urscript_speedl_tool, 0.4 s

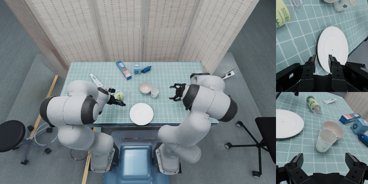R 274 1049 610, -78 56 27, 11 -30 95, 85. L -124 1078 513, 69 72 1, 69 -65 -31, 26. Camera 1188, 0 86 51, 100 0 0

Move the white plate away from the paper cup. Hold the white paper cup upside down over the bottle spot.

speedl(in_tool([-0.040, -0.003, 0.116, -0.14, 0.48, 0.49]), a=5) # right
rq_move(0) # right
speedl(in_tool([-0.060, -0.010, 0.070, -0.24, 0.05, -0.42]), a=5) # left
rq_move(178) # left
